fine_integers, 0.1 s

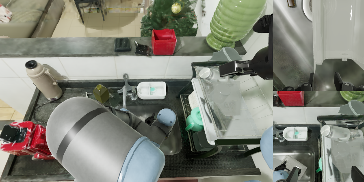R 373 -339 547, 49 -2 -87, -1 -100 2, 88. L 329 -179 2, -4 -3 -100, 84 -55 -2, 38. Camera 83 -30 901, 55 -2 -84, -3 -100 1
37334,-33880,54663,30221,-6,7832,8759,32869,-17949,238,27513,14933,-792,3808

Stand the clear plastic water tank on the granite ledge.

37335,-33880,54664,30221,-7,7832,8760,32442,-17550,337,27424,14880,-742,3800
